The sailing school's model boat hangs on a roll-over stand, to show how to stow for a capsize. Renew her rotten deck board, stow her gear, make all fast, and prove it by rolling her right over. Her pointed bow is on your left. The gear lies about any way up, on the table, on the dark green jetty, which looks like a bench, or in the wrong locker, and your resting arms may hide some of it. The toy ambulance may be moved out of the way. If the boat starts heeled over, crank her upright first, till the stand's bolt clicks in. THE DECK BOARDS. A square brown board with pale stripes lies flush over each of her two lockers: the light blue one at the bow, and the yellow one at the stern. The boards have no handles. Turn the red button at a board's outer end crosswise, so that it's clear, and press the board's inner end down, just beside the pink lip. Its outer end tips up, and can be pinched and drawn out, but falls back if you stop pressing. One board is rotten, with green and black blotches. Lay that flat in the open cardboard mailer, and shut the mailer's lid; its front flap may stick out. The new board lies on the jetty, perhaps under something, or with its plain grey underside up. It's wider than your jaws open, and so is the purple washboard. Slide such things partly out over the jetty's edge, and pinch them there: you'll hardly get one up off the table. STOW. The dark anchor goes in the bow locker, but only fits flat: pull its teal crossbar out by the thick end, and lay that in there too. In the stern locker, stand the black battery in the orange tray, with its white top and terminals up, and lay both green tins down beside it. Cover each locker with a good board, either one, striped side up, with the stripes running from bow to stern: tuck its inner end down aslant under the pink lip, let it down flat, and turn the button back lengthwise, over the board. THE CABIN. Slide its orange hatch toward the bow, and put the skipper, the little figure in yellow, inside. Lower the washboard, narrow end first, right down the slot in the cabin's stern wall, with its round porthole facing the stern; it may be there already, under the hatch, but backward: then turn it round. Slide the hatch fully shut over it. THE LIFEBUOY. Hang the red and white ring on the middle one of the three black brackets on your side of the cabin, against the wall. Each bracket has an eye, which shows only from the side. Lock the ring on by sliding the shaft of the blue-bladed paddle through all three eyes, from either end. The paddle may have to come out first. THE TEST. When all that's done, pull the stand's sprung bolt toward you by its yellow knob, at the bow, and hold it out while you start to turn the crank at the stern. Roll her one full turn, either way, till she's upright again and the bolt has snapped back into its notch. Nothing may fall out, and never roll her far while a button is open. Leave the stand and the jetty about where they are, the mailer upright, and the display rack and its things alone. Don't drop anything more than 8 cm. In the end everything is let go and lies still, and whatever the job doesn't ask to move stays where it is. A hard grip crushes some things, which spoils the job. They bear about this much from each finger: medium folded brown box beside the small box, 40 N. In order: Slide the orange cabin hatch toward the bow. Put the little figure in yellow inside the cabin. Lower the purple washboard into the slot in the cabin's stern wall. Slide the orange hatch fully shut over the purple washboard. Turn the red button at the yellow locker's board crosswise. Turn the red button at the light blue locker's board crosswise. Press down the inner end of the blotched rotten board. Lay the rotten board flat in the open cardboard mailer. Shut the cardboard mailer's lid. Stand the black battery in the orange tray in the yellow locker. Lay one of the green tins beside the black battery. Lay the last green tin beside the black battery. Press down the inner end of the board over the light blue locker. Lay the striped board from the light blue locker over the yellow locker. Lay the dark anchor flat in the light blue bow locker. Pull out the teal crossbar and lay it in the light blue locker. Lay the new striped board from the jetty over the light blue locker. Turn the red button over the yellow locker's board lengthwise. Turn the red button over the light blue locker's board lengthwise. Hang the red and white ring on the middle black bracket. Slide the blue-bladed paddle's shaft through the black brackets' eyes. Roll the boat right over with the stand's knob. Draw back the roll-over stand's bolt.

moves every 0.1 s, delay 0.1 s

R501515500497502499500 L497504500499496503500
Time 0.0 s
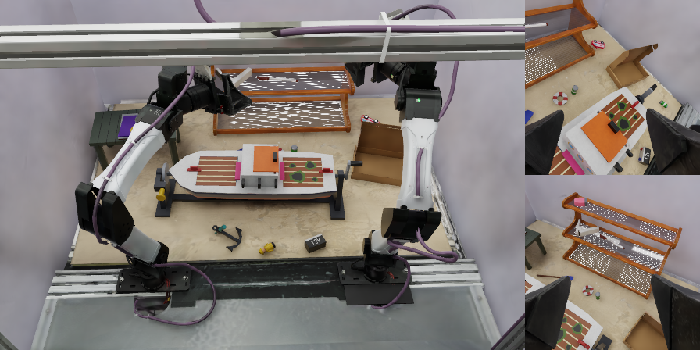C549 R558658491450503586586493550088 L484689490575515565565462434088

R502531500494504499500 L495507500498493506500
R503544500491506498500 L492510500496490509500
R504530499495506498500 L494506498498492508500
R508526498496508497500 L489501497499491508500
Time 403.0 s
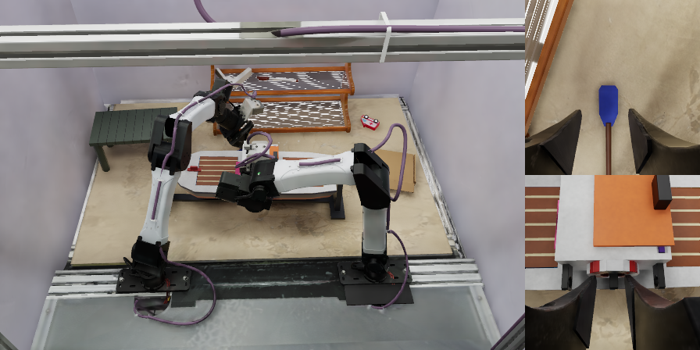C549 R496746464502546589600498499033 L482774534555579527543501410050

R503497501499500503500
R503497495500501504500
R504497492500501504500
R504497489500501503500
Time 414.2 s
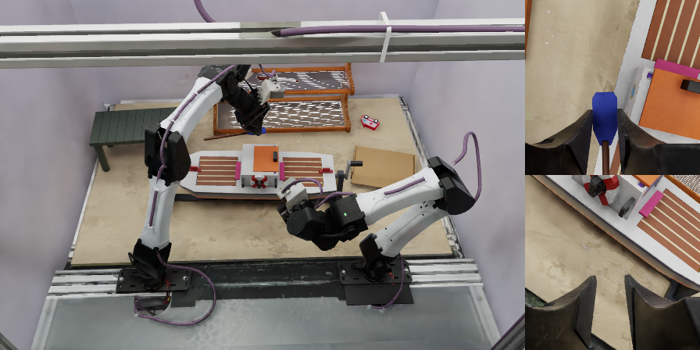C549 R516746442452531582579474555033 L499733504564576513522498402025

L509467464505504500490
L508478466504503501490
L509488466502503502490
L514493462502504502490
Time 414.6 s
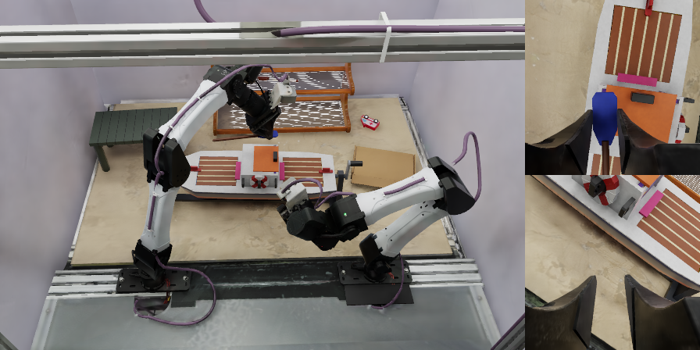C549 R516746442452531582579474555032 L506725493567574510513501401025

L512489470504503501490
L514485472506502499490
L515483474507502498490
L519485470507502498490
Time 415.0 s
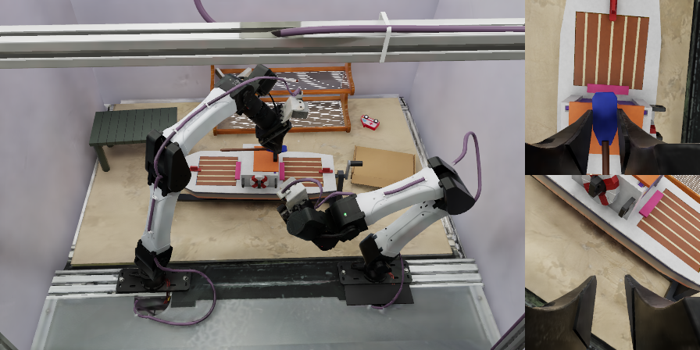C549 R516746442452531582579474555032 L513729481564577502505498400025

L515484476506502498490
L519486479506502497490
L521487483507501497490
L526490481507501498490
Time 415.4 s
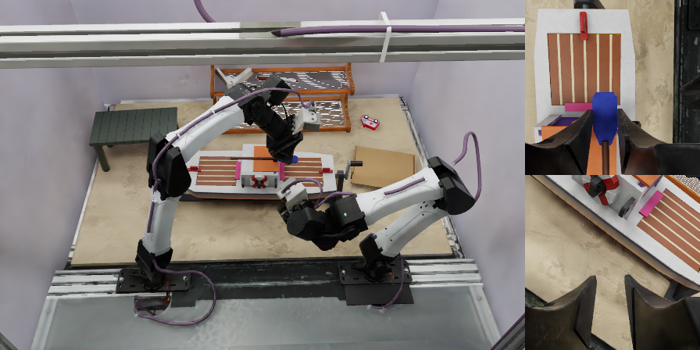C549 R516746442452531582579474555032 L521729472565576499499499400025

L522491484506501498490
L526495488506499499490
L530499497506496499490
L538502498507495499490
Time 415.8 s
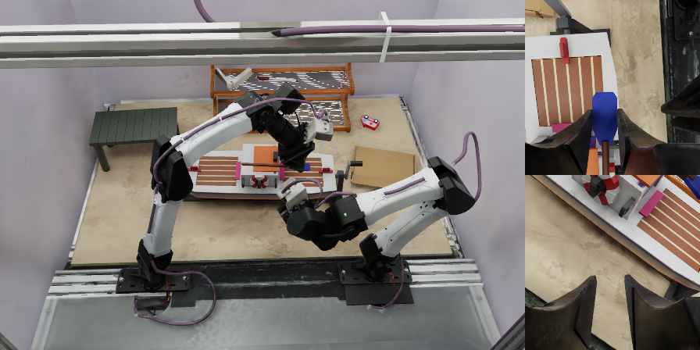C549 R516746442452531582579474555032 L528729464566575497494502400025

L534500500507496499490
L536497502508496498490
L537493506508495497490
L543492507509494496490
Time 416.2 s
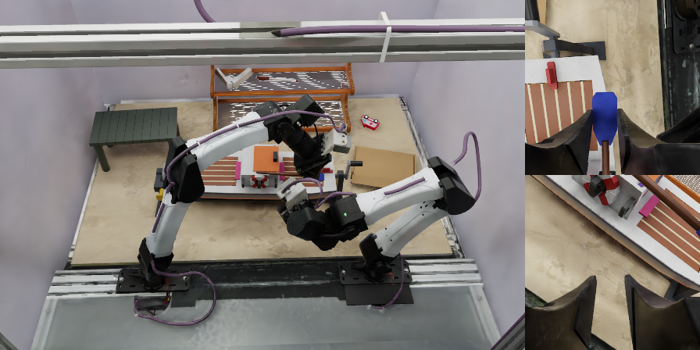C549 R516746442452531582579474555032 L539734460564577498493504400025

L534494506507495497490
L530499504507495498490
L526499505506495498490
L525497507507495497490
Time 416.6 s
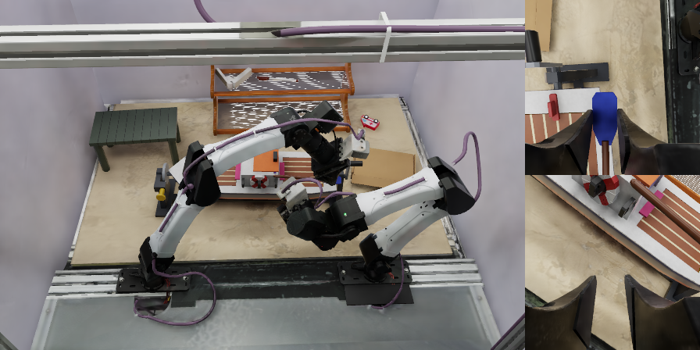C549 R516746442452531582579474555032 L550736459564576501493507400025

L519494506506496497490
L511498506505496498490
L507498508505496497490
L506498509505496497490
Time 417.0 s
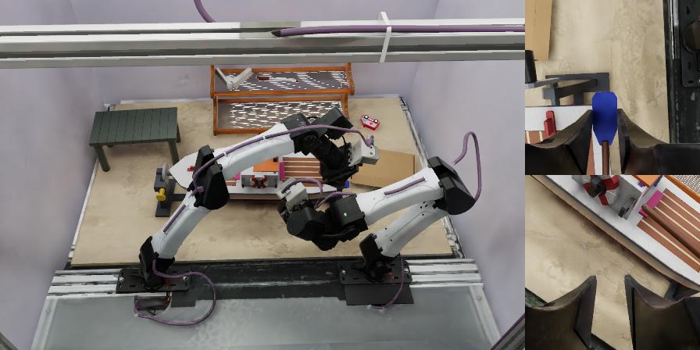C549 R516746442452531582579474555032 L556740459564576503494509401025

L504499508504496497490
L502496507504496497490
L502494506504496497490
L501492506505497497490
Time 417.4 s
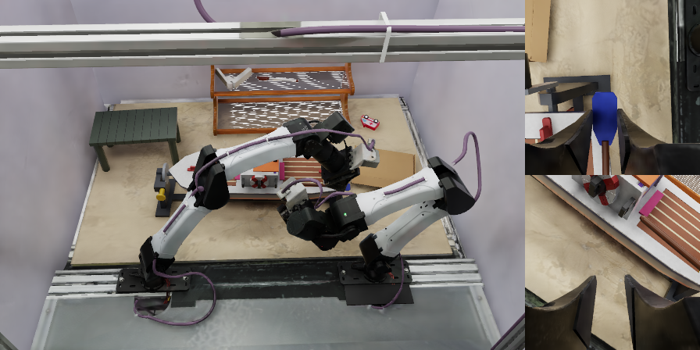C549 R516746442452531582579474555032 L557745459564577503495509401025

L501489506505497496490
L501489506505497496490
L500486505505497496490
L501479505505497495490
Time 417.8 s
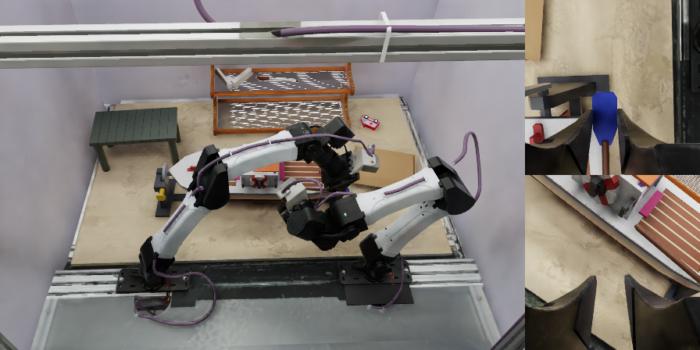C549 R516746442452531582579474555032 L557749460563578503495508400025

L501475506506497494490
L500475505506497495490
L499475505505497495490
L498474504505497495490
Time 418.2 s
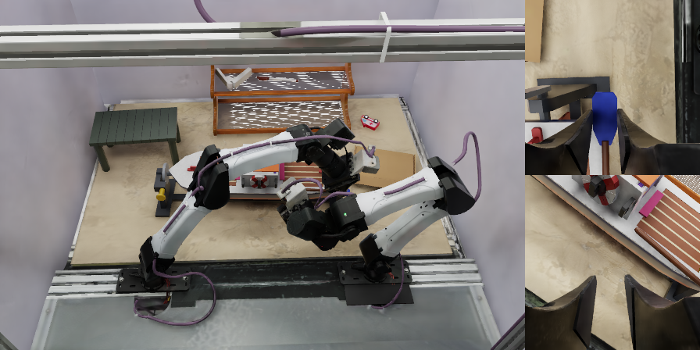C549 R516746442452531582579474555032 L558750460563578504495509401025

L498475504505498495490
L498478503504498496490
L500486502502499497490
L501497501
